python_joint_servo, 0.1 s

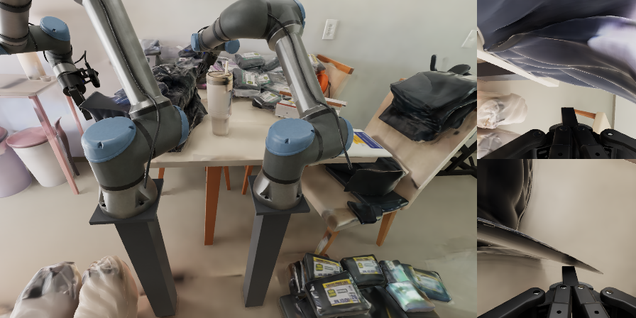R joints -71 -140 -59 -60 118 -89, 795 48 113, 1 50 -86, 94 29 18, 0. L joints -44 -117 -94 -113 99 107, 322 429 116, -67 -46 -58, -58 -16 80, 0. Camera -474 -13 497, 80 -13 -59, -12 -99 6
right.servo_j([-1.237, -2.437, -1.034, -1.051, 2.067, -1.549])
right.gripper.move(0.000)
left.servo_j([-0.762, -2.044, -1.647, -1.967, 1.736, 1.873])
left.gripper.move(0.000)

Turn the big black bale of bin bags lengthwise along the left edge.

right.servo_j([-1.225, -2.452, -1.005, -1.059, 2.059, -1.558])
left.servo_j([-0.755, -2.032, -1.667, -1.963, 1.720, 1.869])
